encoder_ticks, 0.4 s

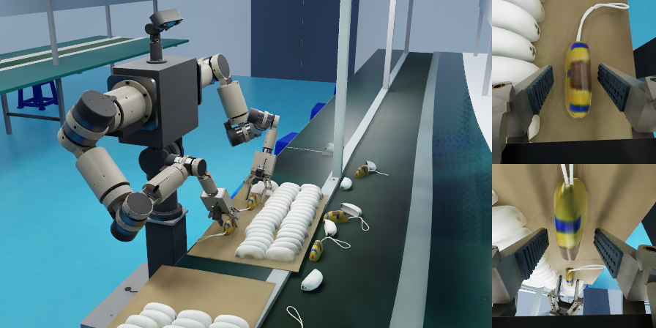R joints 141 -72 11 107 53 -65 -8, 312 -112 26, 9 54 -84, -100 1 -10, 52. L joints -109 -88 146 -107 -38 87 18, 327 110 29, -8 -53 -84, -99 -7 14, 51. Camera 948 -1674 861, -32 88 -34, 94 34 0
3655,1223,2173,3260,2646,1309,1963,52,803,1052,3711,836,1617,3040,2248,51

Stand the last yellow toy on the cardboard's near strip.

3670,1221,2182,3275,2658,1290,1973,52,791,1050,3709,820,1608,3059,2233,52
